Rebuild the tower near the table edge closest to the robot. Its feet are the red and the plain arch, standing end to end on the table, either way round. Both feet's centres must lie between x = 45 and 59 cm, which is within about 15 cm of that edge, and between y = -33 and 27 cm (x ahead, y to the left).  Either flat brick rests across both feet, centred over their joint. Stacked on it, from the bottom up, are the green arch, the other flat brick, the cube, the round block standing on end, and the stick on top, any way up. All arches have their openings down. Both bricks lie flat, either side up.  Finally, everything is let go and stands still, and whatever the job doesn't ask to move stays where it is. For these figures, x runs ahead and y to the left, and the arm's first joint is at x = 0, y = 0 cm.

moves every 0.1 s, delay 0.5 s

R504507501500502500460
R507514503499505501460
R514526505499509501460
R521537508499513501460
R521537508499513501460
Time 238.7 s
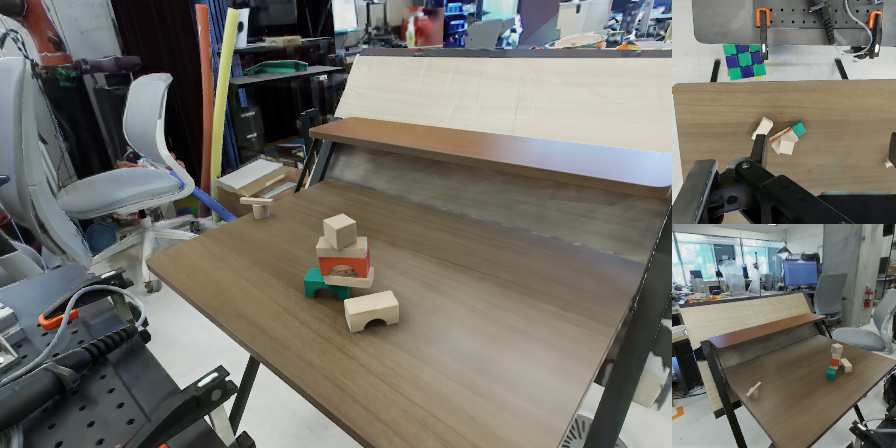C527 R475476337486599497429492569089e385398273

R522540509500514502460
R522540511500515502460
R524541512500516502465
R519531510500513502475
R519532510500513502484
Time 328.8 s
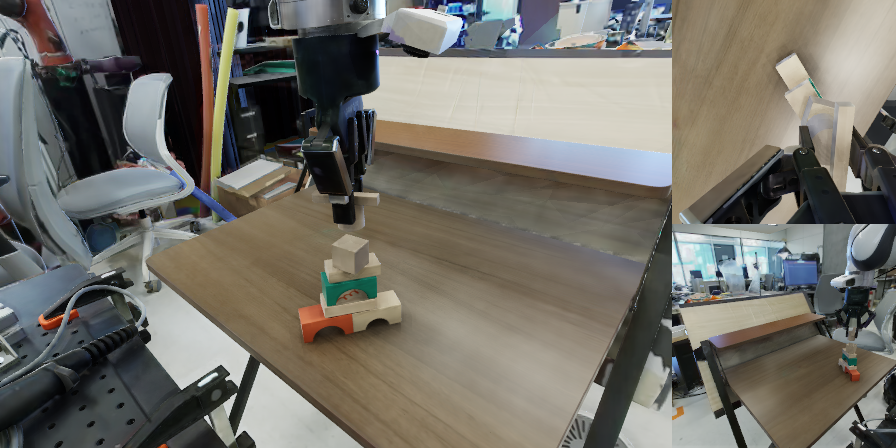C527 R501548348500600500467500406029e424411293

R498502500
R498500500
R498500500
R498500500
R498500500
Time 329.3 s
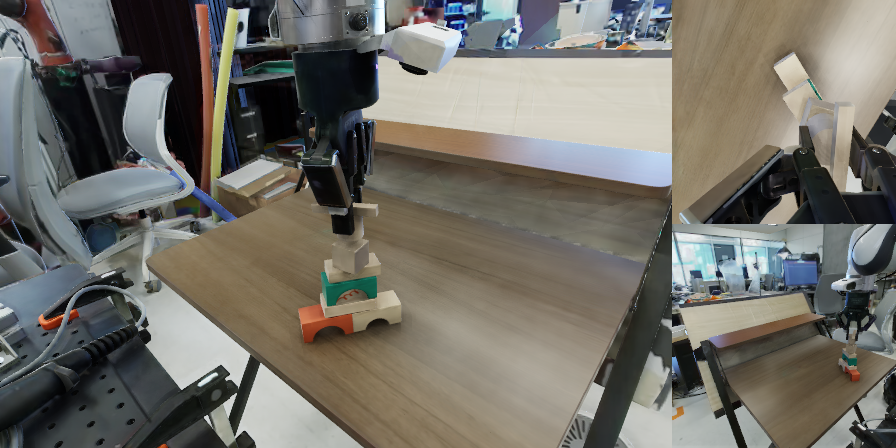C527 R500551347500600501466501406029e426412293

R498500500
R498500500
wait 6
R500499499
R500499498
R500499499
R500499499
R500499499
R500499499
R500499499
hold
hold
hold
hold
hold
R501502501
R501504502
R501505502
R501507502
R501506502
R502506502
R502506502500501500532
R502505502500501500532
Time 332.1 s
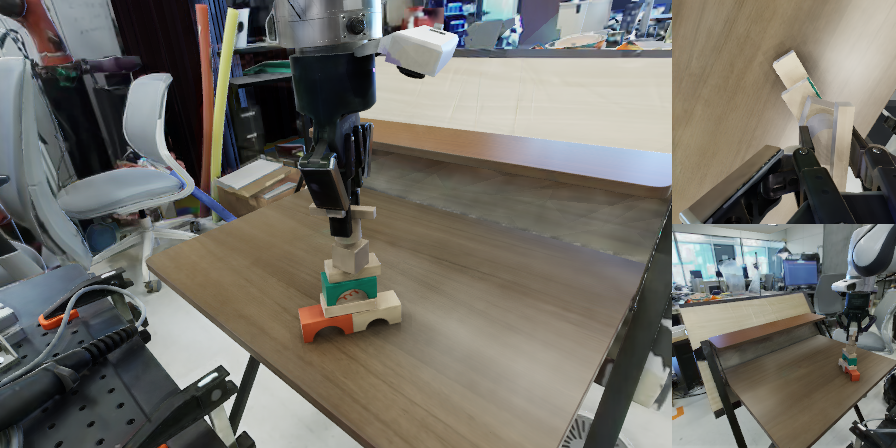C527 R500551347500600501467501406029e426412293

R502505502500501500532
R502505502500501500524
R502505502500501500515
R502505502500501500507
R502504502
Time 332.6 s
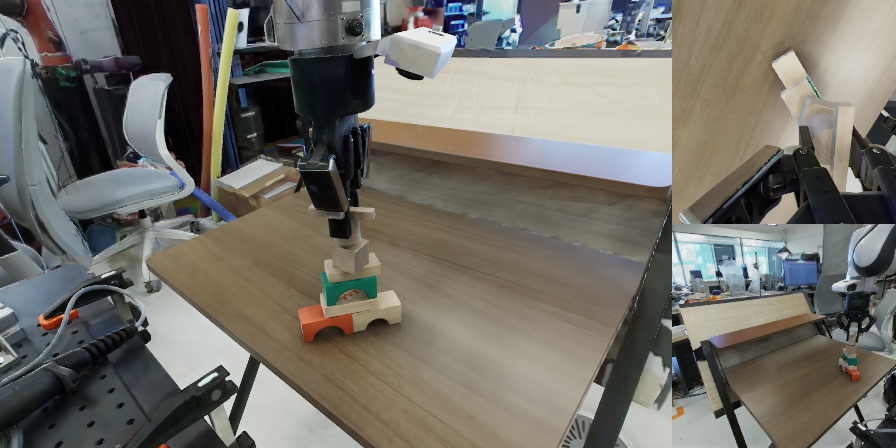C527 R500552347500600500468500405033e426412293

R502502502
R503500502
R503499501
R503498501
R501499501
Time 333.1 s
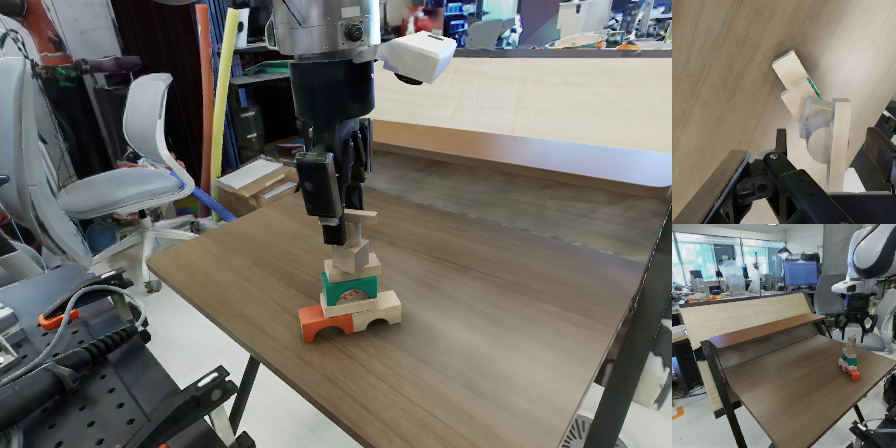C527 R500553347500600501467501406061e426413293

hold
R499494500
R499488500
R499474499500500501527
R498462498499500501527
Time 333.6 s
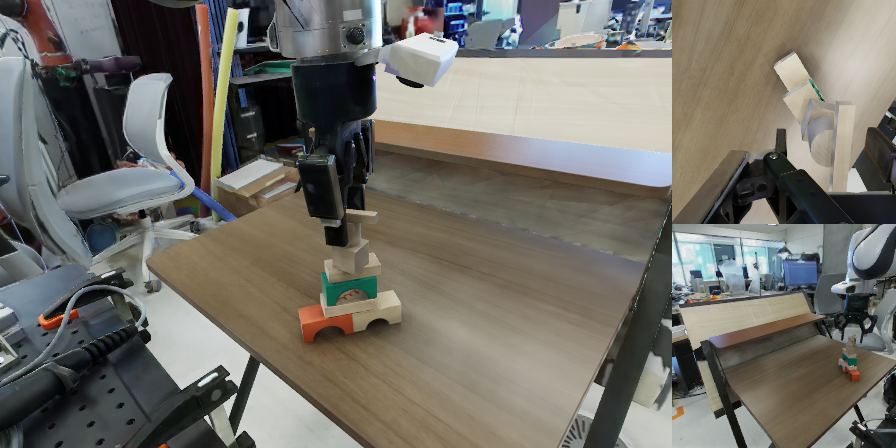C527 R500553348501600501466501406062e427413293

R495447497499500502525
R492437497500500502516
R489440498501500503507
R488446497501499503500
R487465497501498503500
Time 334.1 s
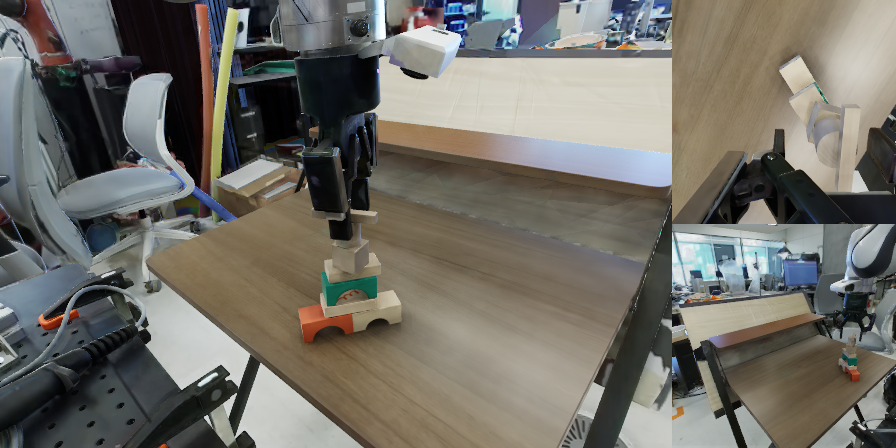C527 R501552349502600501467502406064e427413293

R487480497501498504500
R487492498501498504500
R488497498502499504500
R489497498502499504500
R489497498502499504500
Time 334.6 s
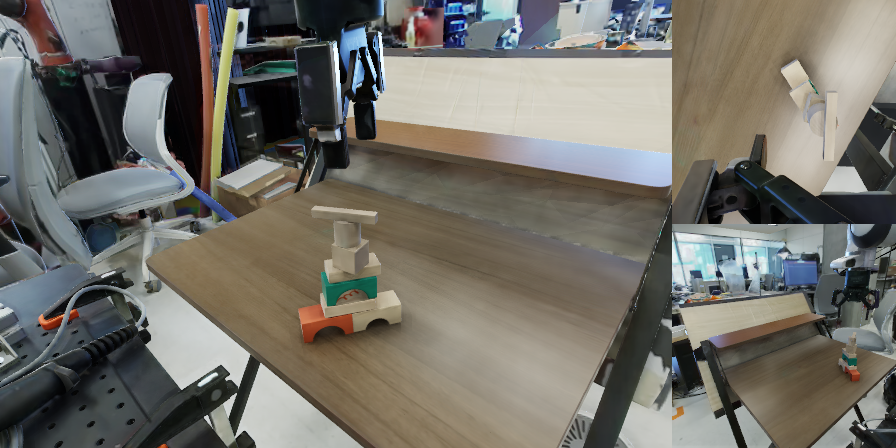C527 R503534348503600499465501406089e417407291

R490497498501499503500
R493497497
R495497498
R496498498
R498499498
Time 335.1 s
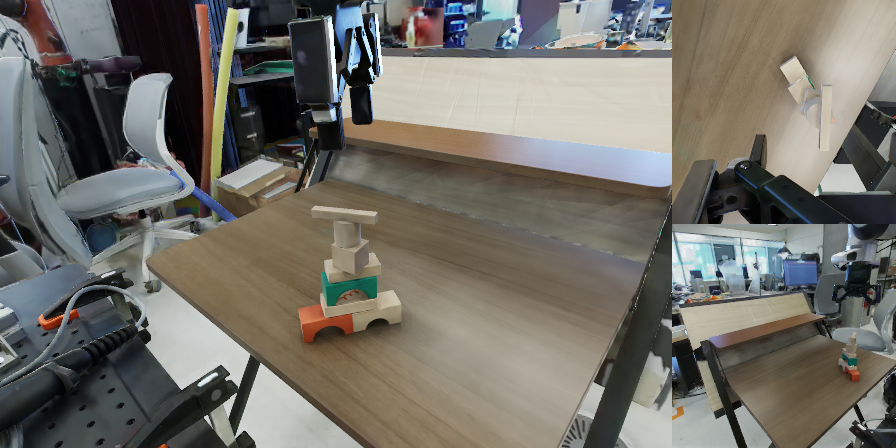C527 R502530348502600500466500406089e415406290

hold
hold
hold
hold
hold
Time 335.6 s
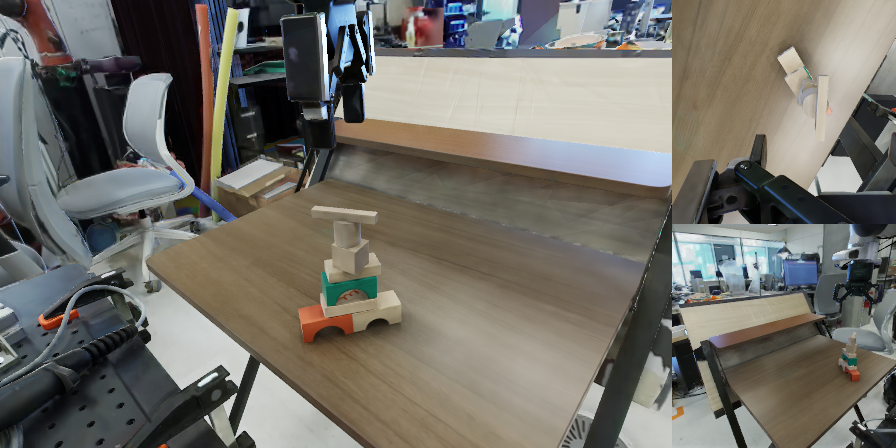C527 R500529348500600500467500406089e414406290

hold
hold
hold
hold
hold
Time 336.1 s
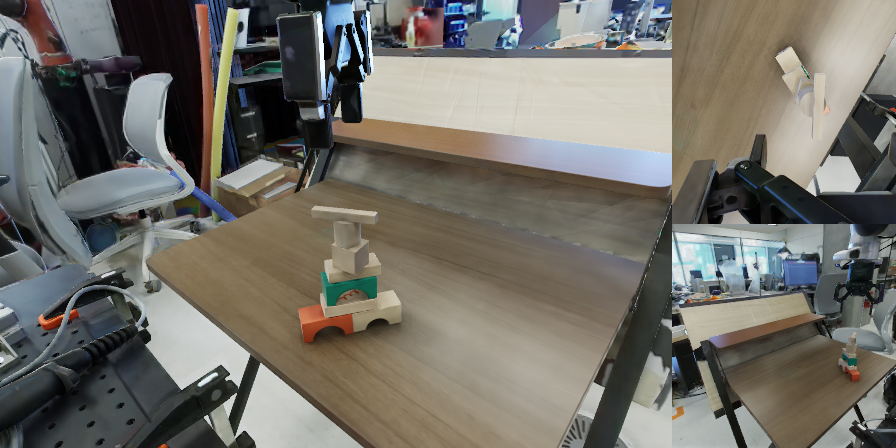C527 R500529347500600500467500406089e413405290

hold
hold
hold
hold
hold
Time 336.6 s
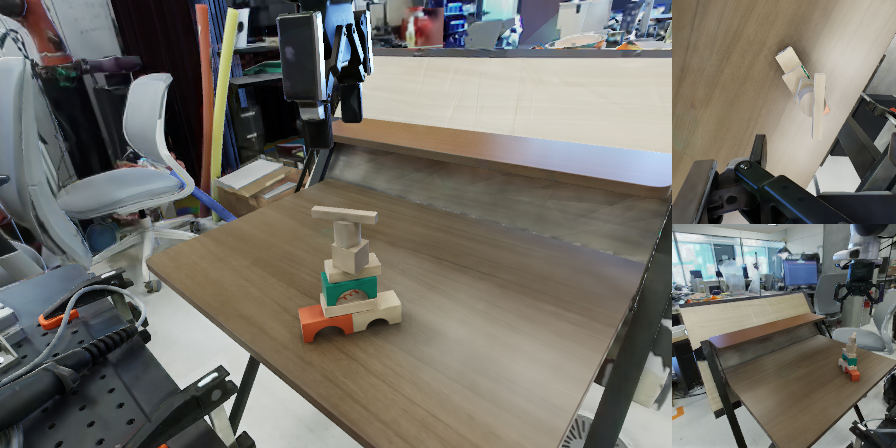C527 R500529347500600500467500406089e413405290

done
